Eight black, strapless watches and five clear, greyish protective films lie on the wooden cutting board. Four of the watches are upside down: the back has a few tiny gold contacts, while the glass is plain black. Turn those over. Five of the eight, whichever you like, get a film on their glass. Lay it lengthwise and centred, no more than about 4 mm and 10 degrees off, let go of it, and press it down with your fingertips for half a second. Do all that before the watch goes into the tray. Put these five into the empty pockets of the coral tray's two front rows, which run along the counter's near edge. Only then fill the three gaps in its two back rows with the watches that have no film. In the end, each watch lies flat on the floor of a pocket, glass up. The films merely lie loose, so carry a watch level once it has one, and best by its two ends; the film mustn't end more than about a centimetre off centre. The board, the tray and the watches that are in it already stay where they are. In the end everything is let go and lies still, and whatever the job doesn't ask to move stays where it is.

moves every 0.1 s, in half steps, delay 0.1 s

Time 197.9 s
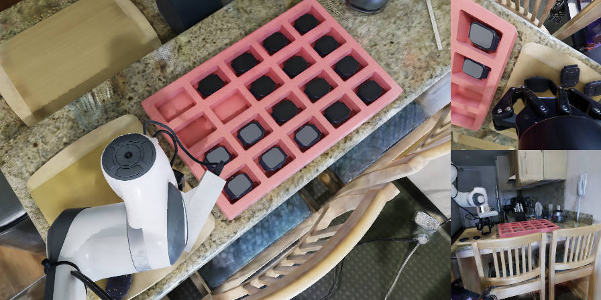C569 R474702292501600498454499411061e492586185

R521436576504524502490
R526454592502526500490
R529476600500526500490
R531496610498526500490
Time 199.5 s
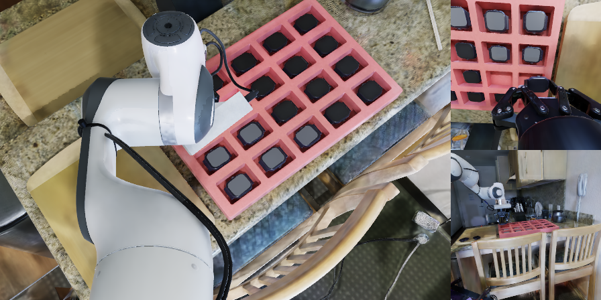C569 R486693335501600500422501438061e489599218

R512526533500508502490
R510518527502506502490
R508516523
R509516521
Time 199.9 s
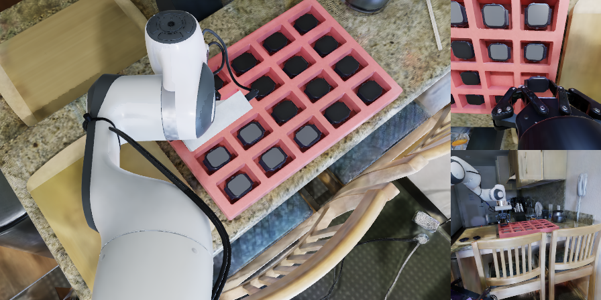C569 R487696337501600498421500439061e489601221

R509520521
R509524521
R509520521504504502490
R508516523506504502490
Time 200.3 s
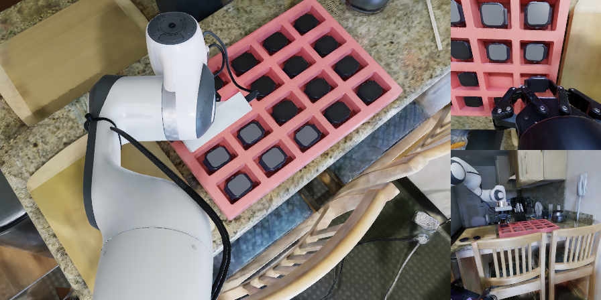C569 R487698337501600497420499439061e489601222

R506510522506504502490
R506508522506504502490
R506508522506504502490
R506508522506504502490
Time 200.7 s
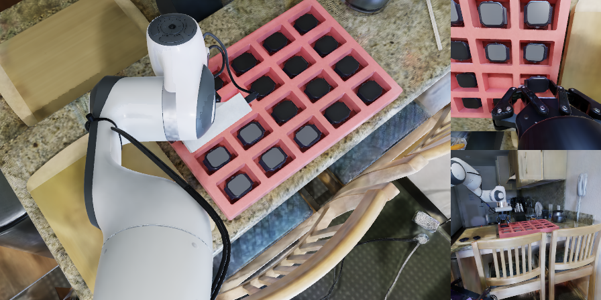C569 R487699337501600497420499440061e489602222

R507506520506502502490
R505504514
R501502508
R498500504
